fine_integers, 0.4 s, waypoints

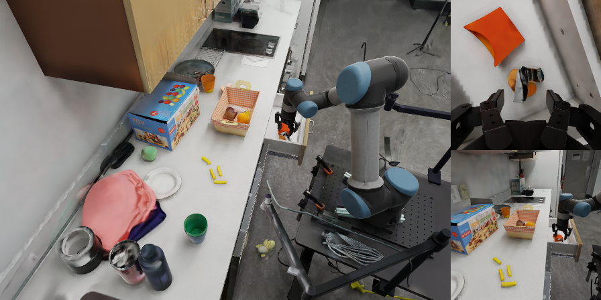R 542 -207 120, 0 -1 -100, -100 10 0, 56. Camera 141 890 1188, 39 -55 -73, -81 -58 0
54210,-20726,11956,21082,-23237,100,5606

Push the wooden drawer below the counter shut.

52059,-21325,15749,25519,-17765,644,5594
